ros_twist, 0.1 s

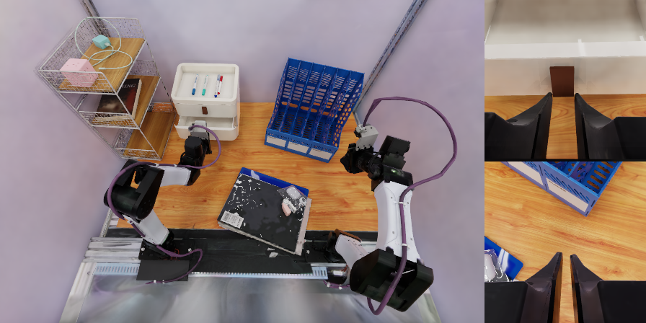R 294 -349 195, 79 21 -58, 25 -97 0, 9. L 446 194 112, 97 -4 -22, -5 -100 -1, 20. Camera -114 11 860, 51 2 -86, 2 -100 -1

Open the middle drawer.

right_twist: {linear: {x: 0.000, y: 0.000, z: 0.000}, angular: {x: 0.00, y: 0.00, z: 0.00}}
right_gripper: {position: 0.008}
left_twist: {linear: {x: -0.122, y: 0.002, z: -0.004}, angular: {x: 0.00, y: 0.00, z: 0.00}}
left_gripper: {position: 0.000}
